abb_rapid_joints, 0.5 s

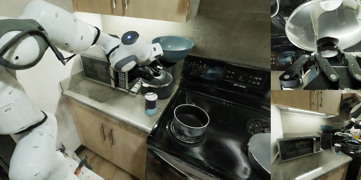R joints -44 -7 31 -132 33 169 -32, 632 -161 348, 69 -10 -72, 15 99 0, 40. Camera -117 -436 771, 71 39 -58, 48 -88 0
MoveAbsJ [-43.8,-6.7,31.2,-131.9,33.3,169.0,-31.9], vmax, fine, tool0;
g_MoveTo 40.1;

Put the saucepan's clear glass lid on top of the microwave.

MoveAbsJ [-41.6,-10.9,36.3,-133.4,30.1,166.6,-25.0], vmax, fine, tool0;
g_MoveTo 0.1;
